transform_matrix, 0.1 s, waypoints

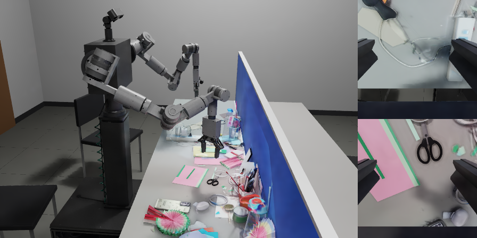R 515 -227 154, -1 0 -100, 77 -63 -1, 74. L 409 469 269, 4 -1 -100, 1 -100 1, 74. Camera 504 -1778 917, -9 93 -34, 100 10 0
right matrix: 0.634 0.774 -0.011 0.515 0.774 -0.634 0.004 -0.227 -0.004 -0.011 -1.000 0.154; gripper: 0.074
left matrix: 0.999 0.005 0.042 0.409 0.006 -1.000 -0.006 0.469 0.042 0.007 -0.999 0.269; gripper: 0.074

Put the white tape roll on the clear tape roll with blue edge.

right matrix: 0.480 0.877 -0.009 0.552 0.877 -0.480 0.000 -0.150 -0.004 -0.008 -1.000 0.102
left matrix: 0.999 0.006 0.043 0.409 0.006 -1.000 -0.006 0.469 0.043 0.006 -0.999 0.269
